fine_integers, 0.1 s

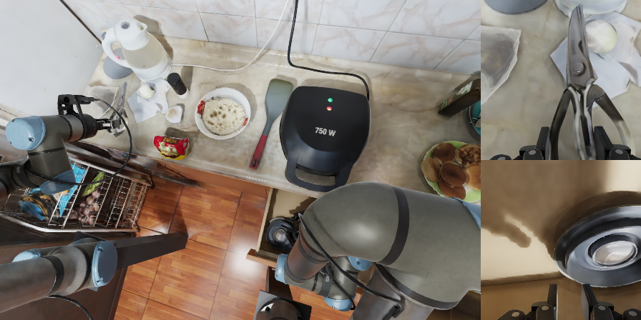R 302 -311 -119, 9 61 -79, -99 17 2, 26. L 486 370 112, 49 10 -87, 20 -98 0, 44. Camera 294 -250 814, 22 18 -96, 25 -96 -13
30234,-31111,-11906,-16582,19819,5906,2576,48646,36991,11213,-29709,-3016,-7906,4430

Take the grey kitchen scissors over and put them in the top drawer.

30225,-31424,-10213,-16581,19802,5914,2575,48117,36256,11900,-29811,-2740,-7838,438
